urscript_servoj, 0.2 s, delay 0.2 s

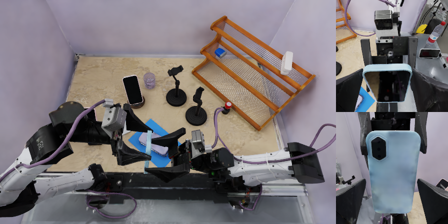R joints 86 63 28 67 2 11, 27 56 366, 10 84 53, 98 0 -19, 89. L joints -58 46 76 -37 34 -5, 40 61 424, -4 -99 -11, -99 2 15, 75. Camera -152 11 957, 48 -1 -88, 0 -100 1
servoj([1.4979, 1.1024, 0.4870, 1.1752, 0.0294, 0.1856]) # right
rq_move(2) # right
servoj([-1.0122, 0.7965, 1.3291, -0.6542, 0.5917, -0.0812]) # left
rq_move(40) # left

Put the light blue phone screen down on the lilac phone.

servoj([1.4987, 1.1018, 0.4867, 1.1750, 0.0319, 0.1849]) # right
rq_move(78) # right
servoj([-1.0160, 0.7966, 1.3307, -0.6565, 0.5796, -0.0793]) # left
rq_move(78) # left
